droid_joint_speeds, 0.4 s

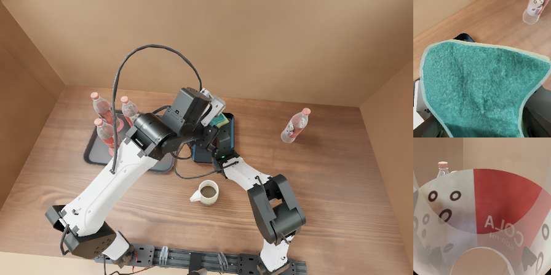R joints 30 112 66 41 -26 -6, 446 97 233, 56 83 -7, 83 -55 5, 62. L joints -37 98 116 -65 -3 0, 355 -8 359, 57 -38 -73, -58 -81 -3, 59. Camera 26 -20 895, 48 2 -88, 8 -100 2

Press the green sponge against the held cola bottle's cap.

[0.10, 0.38, 0.51, -0.07, 0.00, -0.01, 0.50, -0.01, -0.01, -0.01, 0.01, -0.01, 0.00, 0.69]
